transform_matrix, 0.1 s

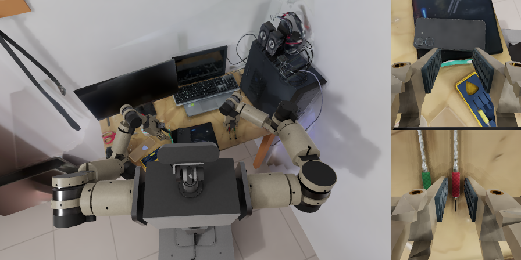R 490 -240 20, 0 0 -100, 0 100 0, 19. L 407 124 122, 3 -50 -87, -100 -5 0, 37. Camera -188 -18 1236, 49 -1 -87, -5 -100 -2
right matrix: -1.000 -0.004 0.003 0.490 -0.004 1.000 -0.001 -0.240 -0.003 -0.001 -1.000 0.020; gripper: 0.019
left matrix: 0.041 -0.999 0.026 0.407 -0.865 -0.049 -0.500 0.124 0.501 -0.002 -0.866 0.122; gripper: 0.037

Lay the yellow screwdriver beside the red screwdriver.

right matrix: -1.000 -0.003 0.003 0.489 -0.003 1.000 -0.001 -0.240 -0.003 -0.001 -1.000 0.025; gripper: 0.020
left matrix: 0.042 -0.999 0.027 0.407 -0.865 -0.049 -0.500 0.124 0.501 -0.002 -0.866 0.122; gripper: 0.036
